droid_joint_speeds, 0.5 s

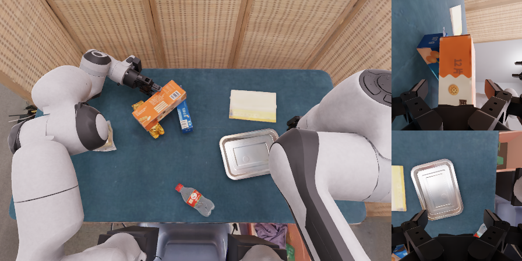R joints 0 -41 1 -154 0 113 45, 329 -245 315, 0 -2 -100, -100 -2 0, 85. L joints 16 71 -3 -59 -54 74 8, 626 185 78, -34 -92 -22, -15 -18 97, 85. Camera 163 -7 873, 36 3 -93, 8 -100 0

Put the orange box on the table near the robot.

[0.00, 0.00, 0.00, 0.00, 0.00, 0.00, 0.00, 0.00, -0.02, -0.04, -0.01, -0.08, -0.01, 0.04, 0.02, 0.47]
